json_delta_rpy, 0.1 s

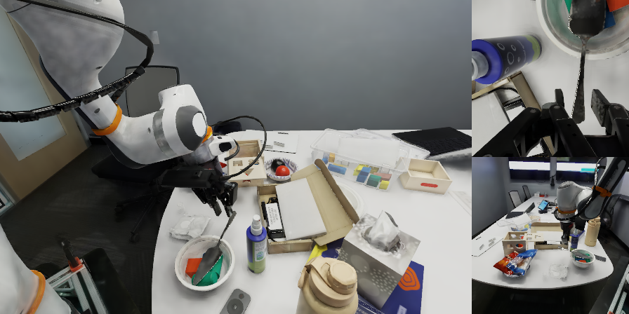R 411 31 135, 8 -28 -96, -34 89 -29, 35. Camera 134 -337 602, 57 63 -54, 72 -69 -5

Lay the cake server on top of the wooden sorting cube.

{"arm": {"position": {"x": -0.7, "y": -0.3, "z": -2.5}, "rotation": {"roll": -0.2, "pitch": -0.1, "yaw": -0.3}, "grip": 0.39}}
